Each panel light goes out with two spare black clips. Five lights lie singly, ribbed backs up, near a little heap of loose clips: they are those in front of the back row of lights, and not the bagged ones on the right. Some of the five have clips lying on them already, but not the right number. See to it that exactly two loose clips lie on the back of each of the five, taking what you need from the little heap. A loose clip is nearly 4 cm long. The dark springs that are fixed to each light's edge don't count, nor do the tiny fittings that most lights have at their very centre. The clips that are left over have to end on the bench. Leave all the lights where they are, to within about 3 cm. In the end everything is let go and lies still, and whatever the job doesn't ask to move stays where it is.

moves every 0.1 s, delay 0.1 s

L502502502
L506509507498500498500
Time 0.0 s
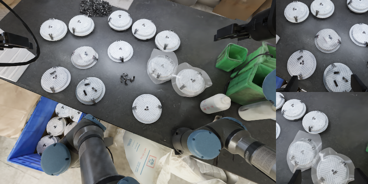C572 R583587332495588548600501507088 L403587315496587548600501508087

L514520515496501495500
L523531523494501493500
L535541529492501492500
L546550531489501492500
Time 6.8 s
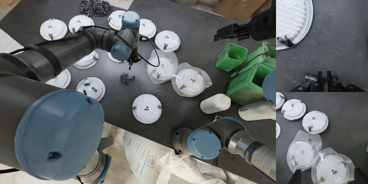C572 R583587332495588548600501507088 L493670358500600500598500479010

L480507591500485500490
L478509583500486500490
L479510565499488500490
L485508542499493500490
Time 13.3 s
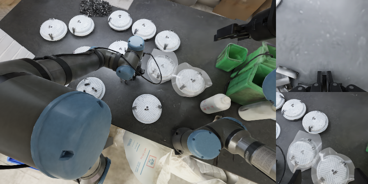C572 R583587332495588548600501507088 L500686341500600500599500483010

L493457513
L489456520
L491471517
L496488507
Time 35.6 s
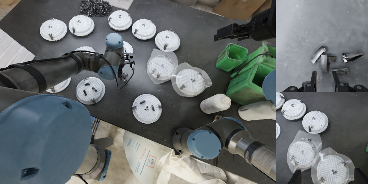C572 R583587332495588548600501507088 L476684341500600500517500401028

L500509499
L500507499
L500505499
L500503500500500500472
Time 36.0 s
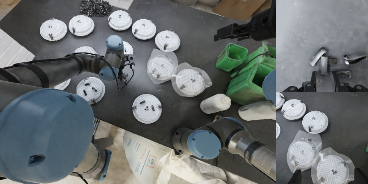C572 R583587332495588548600501507088 L476687341500600500517500401028

L500502499500500500472
L500502499500500500472
L500501499500500500488
L500496499500500500490
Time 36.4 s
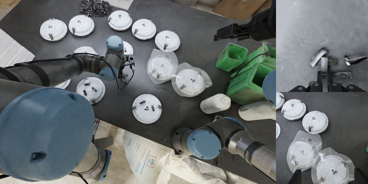C572 R583587332495588548600501507088 L476687341500600500517500401010

L500490499500500500490
L499477500500500500490
L497468502
L489461506
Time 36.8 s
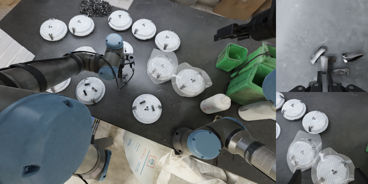C572 R583587332495588548600501507088 L476684341500600500517500401010

L482460510
L486473508
L494488503
hold
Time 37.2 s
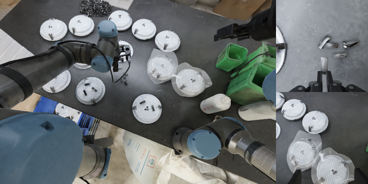C572 R583587332495588548600501507088 L471671344500600500517500401010

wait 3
L489500508
L458501528500497500490
L415503550500494500490
L379505559499492500490
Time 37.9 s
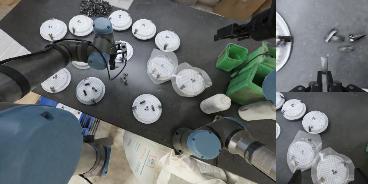C572 R583587332495588548600501507088 L462670349500600500519500402010

L363506552499492500490
L373506537500492500490
L410505520500494500490
L458503508
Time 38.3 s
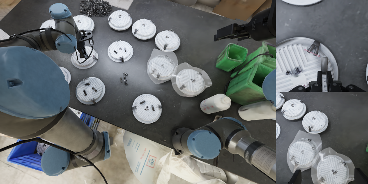C572 R583587332495588548600501507088 L420672365500600500528500404010

L489501502
hold
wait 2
L500506500
L500512500
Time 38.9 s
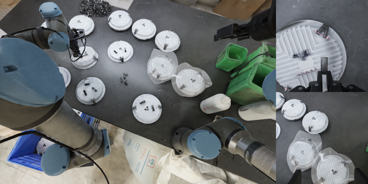C572 R583587332495588548600501507088 L409673367500600500530500405010

L500515500
L500514500
L500510500
L500508500
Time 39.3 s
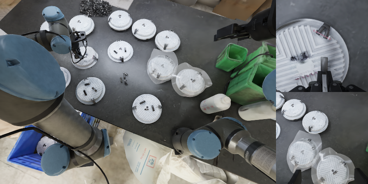C572 R583587332495588548600501507088 L409677367500600500530500405010

L500504500500500500514
L500503499500500500510
L500501499500500500510
hold
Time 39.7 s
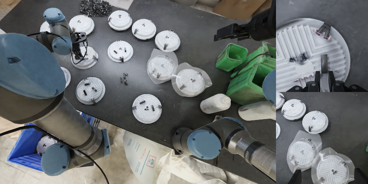C572 R583587332495588548600501507088 L409679367500600500530500405019

L500492500
L500484500
L507468498
L515459496
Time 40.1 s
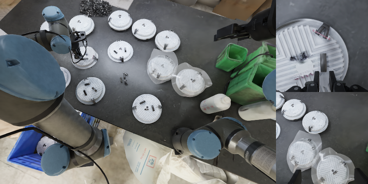C572 R583587332495588548600501507088 L409676367500600499530499405020

L514469497
L506487499
hold
hold
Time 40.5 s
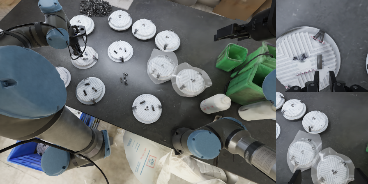C572 R583587332495588548600501507088 L413667366500600500530500405020

L516502499500506500500
L556507496500519500500
L605514486500537500500
L639518472500549500500
L644519457500553500500
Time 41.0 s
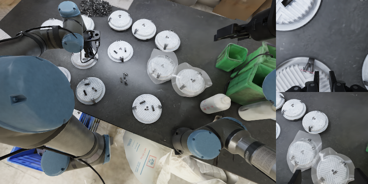C572 R583587332495588548600501507088 L437670363500600500500500400020

L624516451501547500500
L582510460501532500500
L537504480500515500500
L509500495500504500500
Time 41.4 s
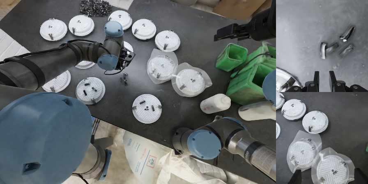C572 R583587332495588548600501507088 L478676349500600500450500413020

hold
hold
hold
hold
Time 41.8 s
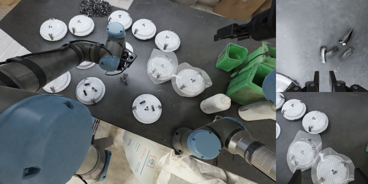C572 R583587332495588548600501507088 L479676348500600500449500414020

L501505500500500500508
L501512500500500500508
L501514499500500500508
L501515498
L502515499
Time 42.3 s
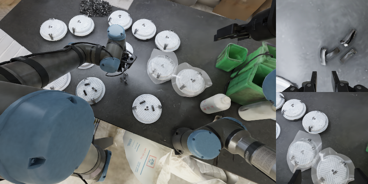C572 R583587332495588548600501507088 L479679348500600500448500414028

L502515499
L501513499
L501512499
L501512499
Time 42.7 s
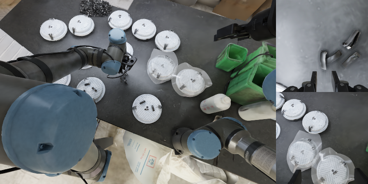C572 R583587332495588548600501507088 L479683348500600500448500414028

L500511500
L500510499
L500509500
L500507499
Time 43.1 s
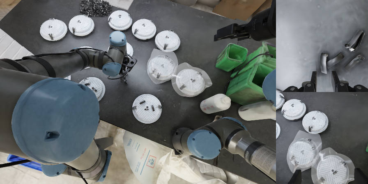C572 R583587332495588548600501507088 L479687348500600500448500414028

L500506500
L500504499499500500472
L500503500499500500472
L500502500500500500472
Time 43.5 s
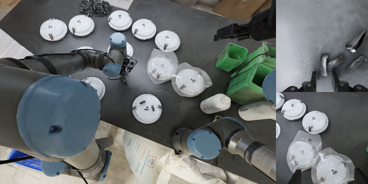C572 R583587332495588548600501507088 L479689348500600500448500414020

L500502500500500500488
L500495500500500500490
L500489499499500500490
L498475501500500500490
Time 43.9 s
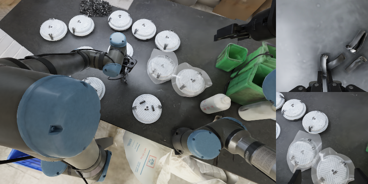C572 R583587332495588548600501507088 L479688348500600500448500414009

L496466502
L487457506
L479456509
L483471508
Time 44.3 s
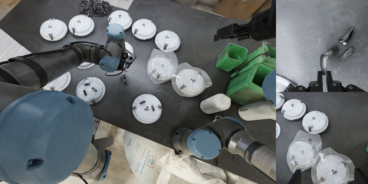C572 R583587332495588548600501507088 L477676349500600500448500414009

L493488503
hold
hold
L488501512500496500490
L455501541500486500490
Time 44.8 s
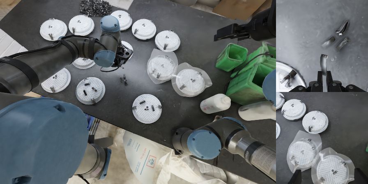C572 R583587332495588548600501507088 L473670351500600500449500414009

L406503574500473500490
L363507590500464500490
L402506557500476500490
L396508546499476500490
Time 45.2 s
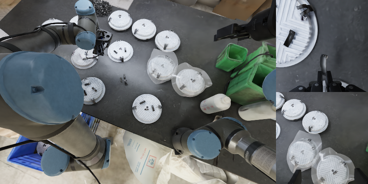C572 R583587332495588548600501507088 L439671375500600500479500402009

L394508536499477500490
L388509535500476500490
L448506512500490500490
L487502502
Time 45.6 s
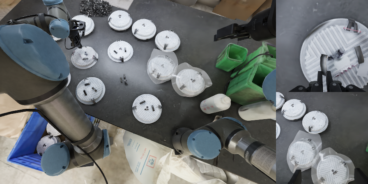C572 R583587332495588548600501507088 L404674387500600500505500400009

hold
hold
hold
L500506500
L500512500
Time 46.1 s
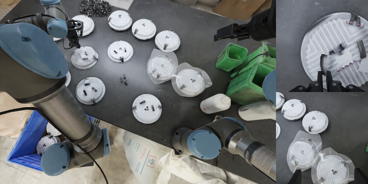C572 R583587332495588548600501507088 L402674387500600500506500400009

L500515500500500500492
L500514500500500500494
L500511500500500500494
L500509499500500500494
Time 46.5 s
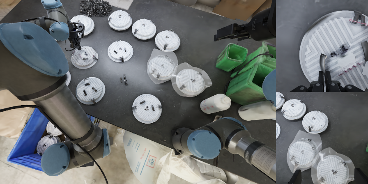C572 R583587332495588548600501507088 L402679387500600500506500400006

L501505499500500500522
L500503499500500500522
L500502500500500500522
L500502500500500500512
